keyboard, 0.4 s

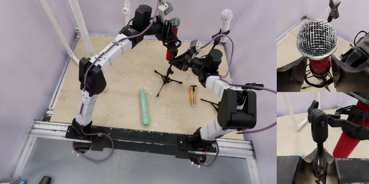R 185 639 517, -93 1 37, 37 1 93, 10. L 182 546 608, 94 17 29, 33 -26 -91, 51. Camera 869, 2 89 46, 100 -2 0

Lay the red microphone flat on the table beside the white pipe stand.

R> x10 L> d1 s1 x1
